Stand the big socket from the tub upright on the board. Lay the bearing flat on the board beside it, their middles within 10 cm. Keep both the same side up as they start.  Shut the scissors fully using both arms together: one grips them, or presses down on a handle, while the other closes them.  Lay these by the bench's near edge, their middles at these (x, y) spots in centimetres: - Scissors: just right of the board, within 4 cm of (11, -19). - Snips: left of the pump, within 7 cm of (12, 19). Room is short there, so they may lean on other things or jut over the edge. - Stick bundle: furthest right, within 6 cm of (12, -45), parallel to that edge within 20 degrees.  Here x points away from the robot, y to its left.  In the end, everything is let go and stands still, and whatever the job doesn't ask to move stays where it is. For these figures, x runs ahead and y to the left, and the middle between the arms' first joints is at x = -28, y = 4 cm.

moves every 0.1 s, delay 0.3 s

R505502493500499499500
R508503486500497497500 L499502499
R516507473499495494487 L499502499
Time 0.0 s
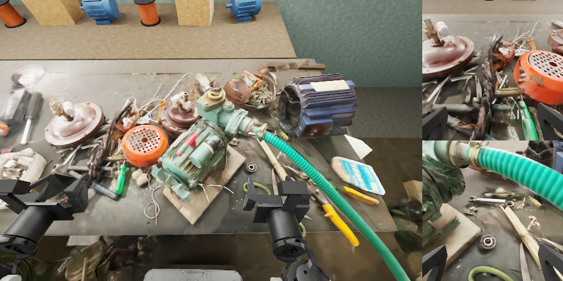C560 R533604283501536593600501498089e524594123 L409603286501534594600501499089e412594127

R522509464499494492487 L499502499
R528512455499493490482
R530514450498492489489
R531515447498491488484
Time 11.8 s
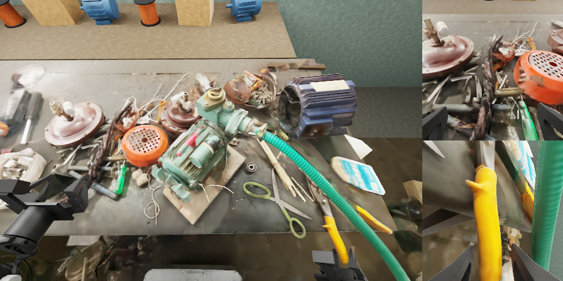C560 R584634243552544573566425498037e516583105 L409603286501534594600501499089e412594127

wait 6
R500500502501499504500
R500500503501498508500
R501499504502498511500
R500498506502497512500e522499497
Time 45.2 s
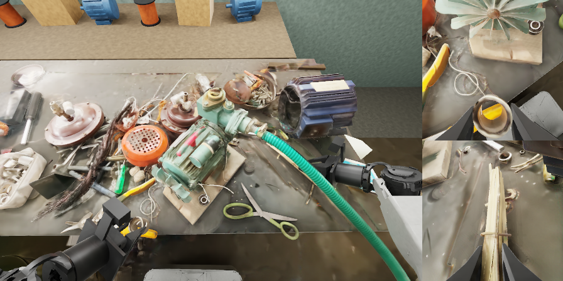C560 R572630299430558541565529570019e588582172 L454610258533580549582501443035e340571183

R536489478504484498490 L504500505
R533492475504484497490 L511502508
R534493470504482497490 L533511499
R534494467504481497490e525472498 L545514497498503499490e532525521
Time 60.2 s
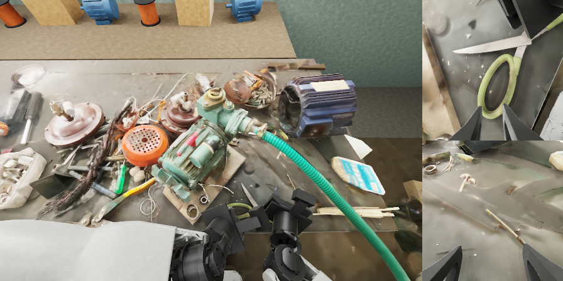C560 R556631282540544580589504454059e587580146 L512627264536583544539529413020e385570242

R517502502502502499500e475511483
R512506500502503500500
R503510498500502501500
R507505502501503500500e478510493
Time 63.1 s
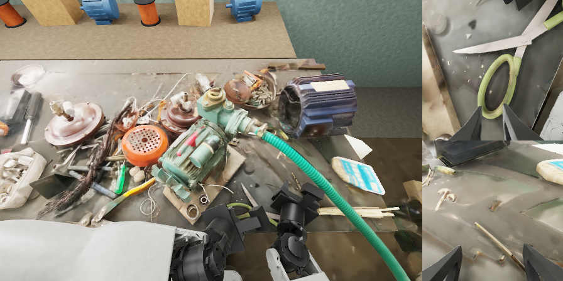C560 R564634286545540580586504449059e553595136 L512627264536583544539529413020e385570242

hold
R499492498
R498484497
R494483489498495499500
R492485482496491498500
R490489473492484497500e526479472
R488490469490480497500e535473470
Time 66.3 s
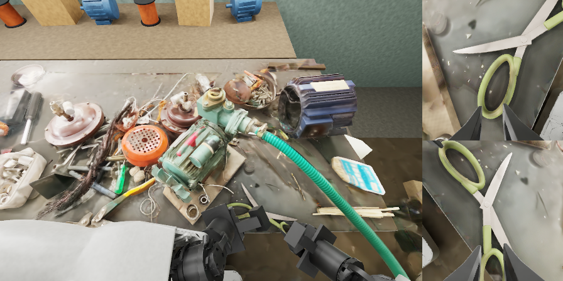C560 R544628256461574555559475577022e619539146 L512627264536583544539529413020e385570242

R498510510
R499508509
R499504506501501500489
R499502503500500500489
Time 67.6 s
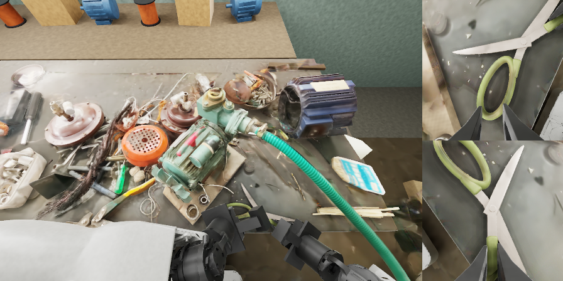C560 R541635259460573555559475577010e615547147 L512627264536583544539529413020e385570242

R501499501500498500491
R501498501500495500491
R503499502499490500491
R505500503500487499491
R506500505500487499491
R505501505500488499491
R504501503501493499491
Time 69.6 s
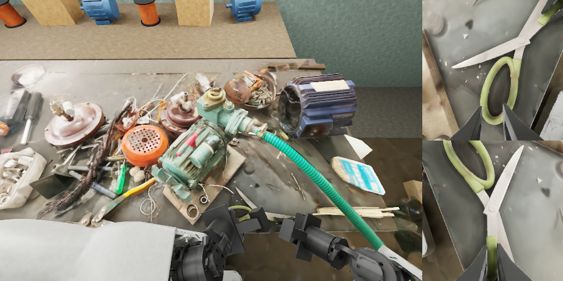C560 R542635261448573545540474588010e618544153 L512629264537582543535531411020e385568244

L505506513506507500500e501496504
L504506510501504499500e500505496
L503509504496501499500
L501511499494500499500
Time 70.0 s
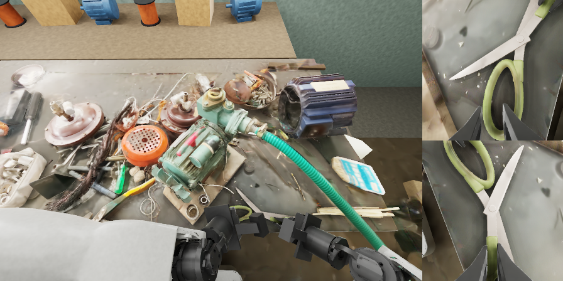C560 R542635261448573545540474588010e618544153 L514632267542578546524539411020e386564248

L501509501495500499500
L501505502497500500494e499509492
L500502501499500500494e499511489
L500503498500499500489
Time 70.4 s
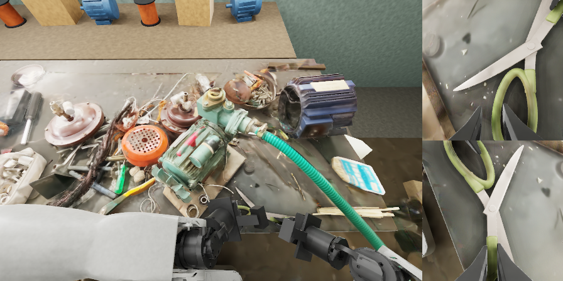C560 R542635261448573545540474588010e618544153 L516634270545579542523535409020e386565247

L498506495499500500492
L499503498500500500491
L499502500500500500492
L499502499500500500493
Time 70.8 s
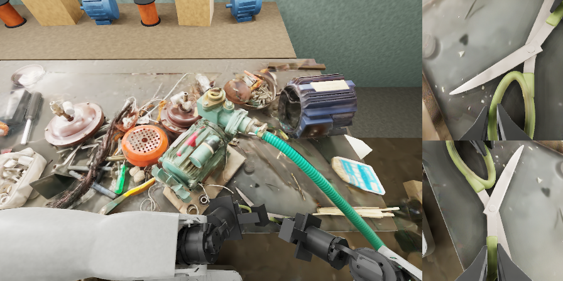C560 R542635261449573545540474588010e618544153 L516634270545579541523534409008e386567245

L499502499500500501493
L499502499
R500500500499500500514 L499502499
R500499500500501500505 L499502499
R500499500500500500508
Le499506493
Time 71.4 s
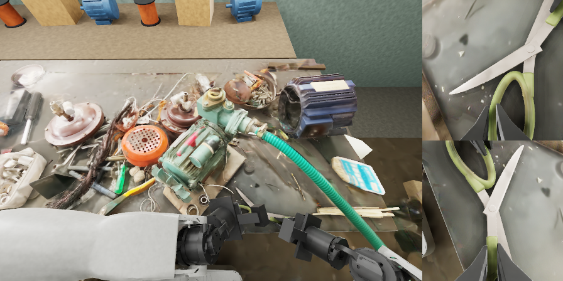C560 R542635261449573545540474588010e618544153 L516634270545579541523534409008e386568245

R501489500 Le498507493
R501480499 L499502498
R506479498500505502500
R510484499500510504500
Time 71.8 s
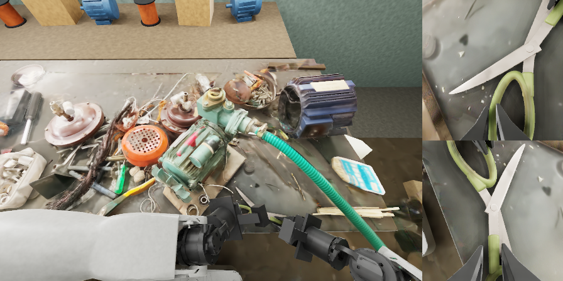C560 R542635260449573544540475588018e619543153 L517634270545579542523535409007e386568245

R514494493498517507494
R517499491498521509494
R522499491498526511493
R524497492498530513500e488507457
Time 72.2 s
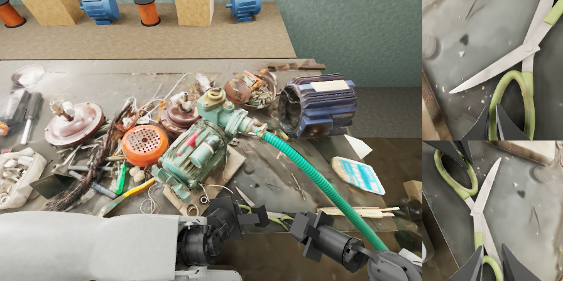C560 R546626262451571551550475583017e622536153 L516635270545579542523535409007e386569244

R526496493498532514500e480517447
R527498491498533515500e472525440 Le499504495
R522501489498529513500e470527445 Le499504495
R519500491498524511500e469526452
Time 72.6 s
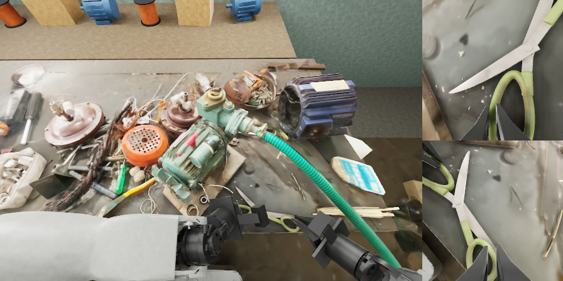C560 R554623262460565565577485562008e619536142 L516635270545579542523535409007e386569243

R512499494499517508491e474522464
R509498498500511504491
R503499499500505502500
R502497502e495505495
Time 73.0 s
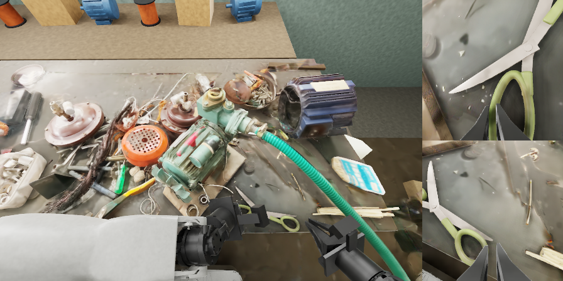C560 R562624259473562574593498536000e611543128 L516635270545579542523535409007e386570243

R501498501e496504496
R501499500
R500499501
R500498501
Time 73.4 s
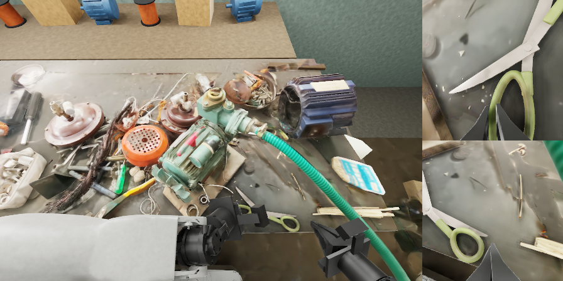C560 R563624259475562575595499532000e608546124 L516635270545579542523535409007e386570243

hold
hold
hold
hold
R496504505
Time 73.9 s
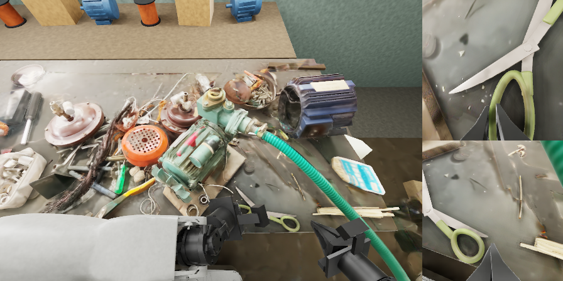C560 R562623259475561575595499532000e607547124 L516635270545579542523535409007e386570242

R492508510
R488511519
R489513526e488530517
R492511526e488529516
R494509523
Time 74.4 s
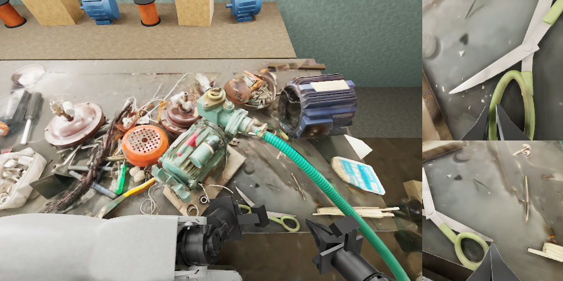C560 R559625261474562574595500533000e606549125 L516635270545579542523535409007e386570242

R497510512
R501509504
R500507491501496501500
R498503483502492502500
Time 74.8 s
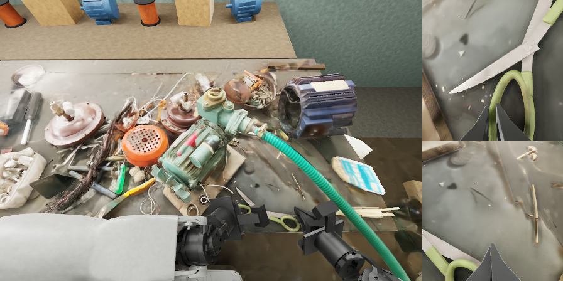C560 R557630269475561575595499532000e603558131 L516635270545579542523535409007e386570242

R494503479501489501500 L500500501500498499493
R493503481502488500500 L499500502500497500493
R487504486502487501500 L498501501500495500493
R484506490502487502500 L499500502500495500493
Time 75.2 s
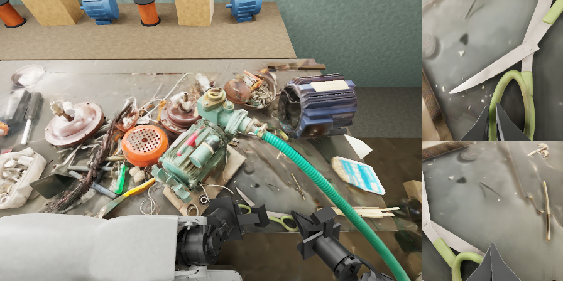C560 R555632264467558574591501540000e604556131 L516635270545579542523535409007e386571242

R480506493502487502500 L499501502499495500493
R479502498503487501500 L499501502499494500493
R476501500502487501500 L500501501500494500494
R475501500502487501500 L501501498499495500494e505503499
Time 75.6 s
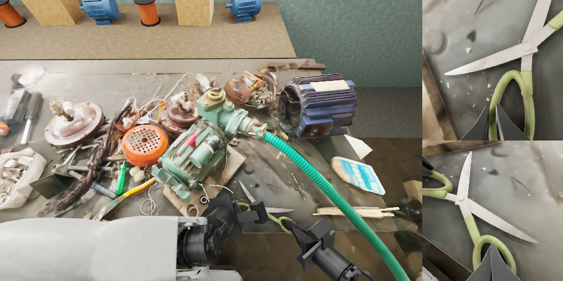C560 R549633260454555570584501555000e607553132 L515634272542579545529535411007e386573240

R475500504503486502500 L502501497498497499494e504498504
R473500505503485502500 L503501496498499499494
R479501505503491502500 L503501496
R483501502503497503500 L504502494
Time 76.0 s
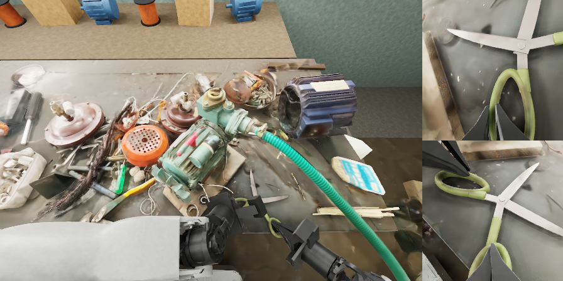C560 R538633260440551562572500569000e608555137 L514634274538578549537536414006e387575238

R485502501503501504500 L503502494
R483503501503501505500 L502503494e502494507
R485504503503502504500 L500503495e502493508
R488504505502502504500 L500502497
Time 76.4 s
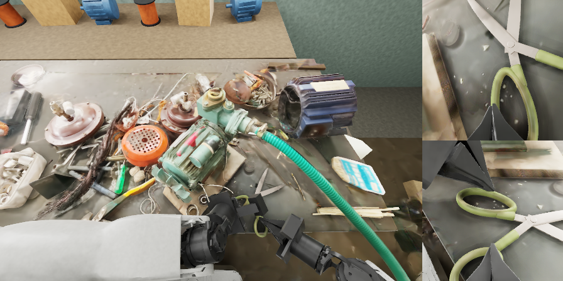C560 R529632262432545558564498577000e606560141 L515634275538578550538536415000e388574239

R491505506502502503500 L500502498
R494505506502501502500 L500502498
R497506506 L499502499
R499506506 L499502499
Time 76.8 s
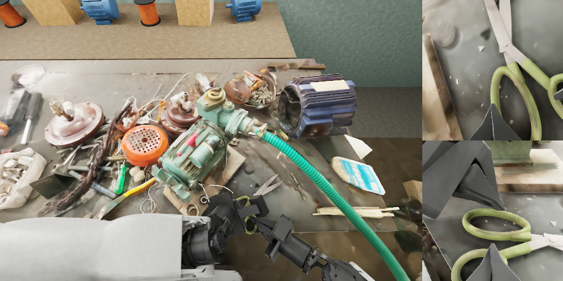C560 R523632264430537561565499576000e601565141 L515634274539578549538535414000e388573240

R501506504 L499502499
R503506501
R503506499 L500502498
R503506499 L500501499
